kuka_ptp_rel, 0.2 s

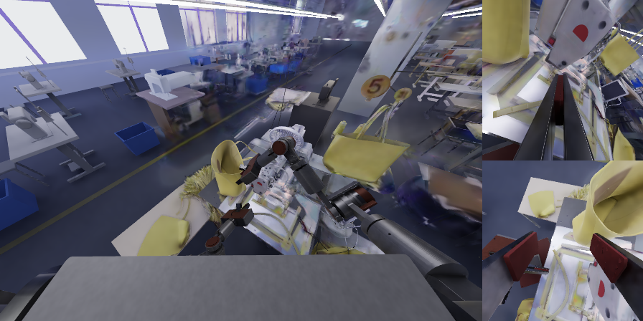R joints 149 -88 -126 -70 57 91 -25, 514 0 332, 11 54 -83, 93 -35 -10, 62. L joints -80 -94 155 -88 61 37 -96, 425 -40 185, 75 -51 -42, -23 -80 56, 0. Torso joints 364. Base. Camera 59 -3 932, 70 0 -71, -1 -100 0

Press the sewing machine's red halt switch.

R: GRIP(60.1)
SET_base({forward 9.4, left -3.1, turn_left 0.90})
